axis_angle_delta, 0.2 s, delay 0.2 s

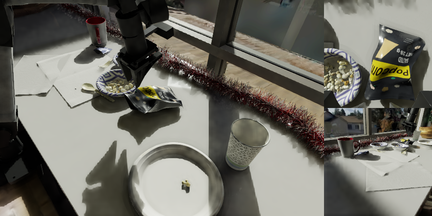R 352 -108 108, 24 2 -97, 0 -100 -2, 40. Camera 58 -543 476, 51 53 -67, 74 -67 3

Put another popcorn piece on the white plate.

position: 0.7 6.3 -0.5; rotation: -0.35 -0.05 0.93 2.4; gripper: 4.0
